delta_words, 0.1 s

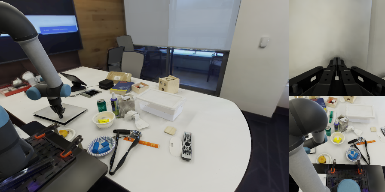R -627 588 880, 0 100 1, 92 0 -40, 1. Camera 641, -2 45 89, 100 4 0

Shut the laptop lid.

R right 1 down 6 near 2 tipaway 0 close 1
